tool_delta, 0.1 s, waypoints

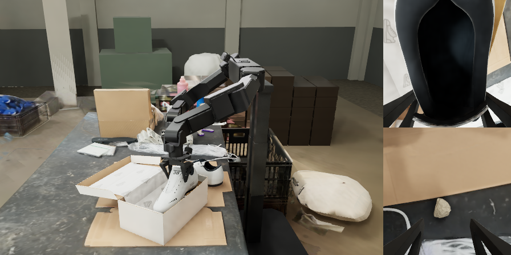R -113 741 1710, -8 94 -32, -98 -2 18, 59. L -56 642 1186, 5 98 -18, 86 -13 -50, 73. Camera 811, 0 34 94, 100 0 0

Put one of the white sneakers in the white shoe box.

R500493502496505517501 L504500528501500500460
